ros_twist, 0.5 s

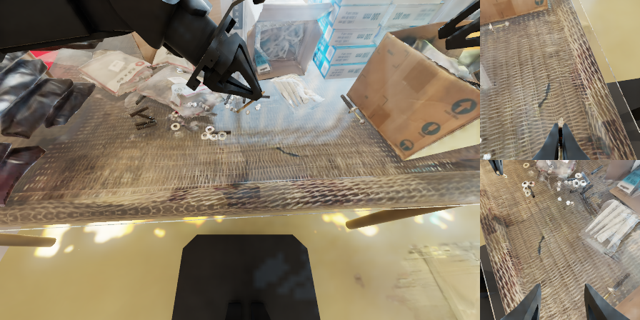R 471 -260 233, 24 68 -70, 92 -39 -6, 35. L 444 2 163, -16 -75 -64, -98 18 3, 3. Base. Camera 219 26 332, 50 0 -86, 0 -100 0

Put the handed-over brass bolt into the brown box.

right_twist: {linear: {x: -0.023, y: 0.113, z: -0.002}, angular: {x: 0.33, y: -0.13, z: 0.13}}
right_gripper: {position: 0.035}
left_twist: {linear: {x: -0.001, y: -0.032, z: 0.052}, angular: {x: -0.44, y: 0.08, z: 0.00}}
left_gripper: {position: 0.000}
cmd_vel: {linear: {x: 0.000, y: 0.000}, angular: {z: 0.000}}
